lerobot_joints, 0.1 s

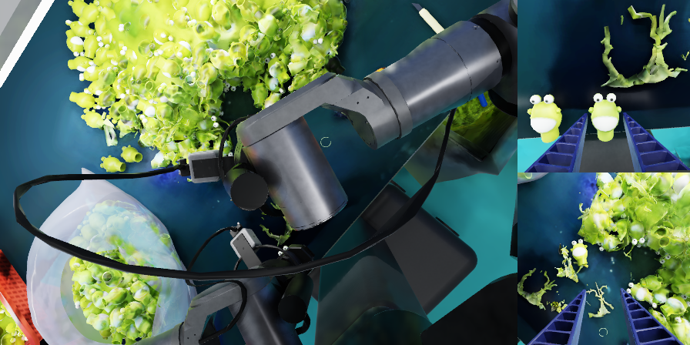R joints -33 -57 42 -135 -47 81 -68, 306 -133 122, 30 27 -92, 74 -68 4, 46. L joints -61 21 -90 -116 50 86 -19, 117 -2 17, -3 0 -100, -6 -100 0, 47. Camera 211 -233 763, 10 18 -98, -76 -62 -19
{"right_j1.pos": -33.1, "right_j2.pos": -56.8, "right_j3.pos": 41.9, "right_j4.pos": -134.6, "right_j5.pos": -46.6, "right_j6.pos": 80.9, "right_j7.pos": -67.7, "right_grip.pos": 44, "left_j1.pos": -60.8, "left_j2.pos": 21.1, "left_j3.pos": -89.8, "left_j4.pos": -115.6, "left_j5.pos": 50.2, "left_j6.pos": 85.9, "left_j7.pos": -19.0, "left_grip.pos": 46}

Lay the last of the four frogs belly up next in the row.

{"right_j1.pos": -34.4, "right_j2.pos": -55.7, "right_j3.pos": 42.6, "right_j4.pos": -133.6, "right_j5.pos": -46.7, "right_j6.pos": 82.3, "right_j7.pos": -67.9, "right_grip.pos": 45, "left_j1.pos": -61.6, "left_j2.pos": 21.4, "left_j3.pos": -88.7, "left_j4.pos": -117.2, "left_j5.pos": 51.5, "left_j6.pos": 87.2, "left_j7.pos": -19.7, "left_grip.pos": 47}
